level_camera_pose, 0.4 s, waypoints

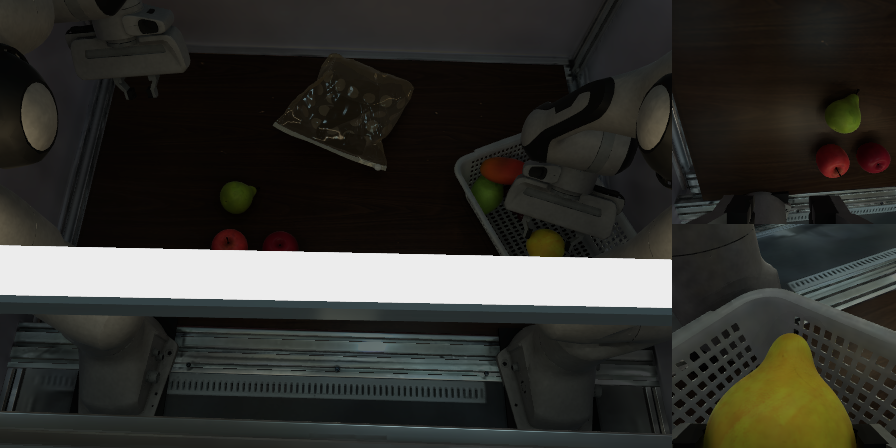R 434 1043 497, -20 72 -66, -90 13 41, 64. L -338 877 708, 11 88 -46, 99 -12 1, 27. Camera 1150, 2 89 45, 100 -2 0
R609761374480572434410513541064 L415719427511588454599488501027

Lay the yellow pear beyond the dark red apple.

R592737387478579443414512549060
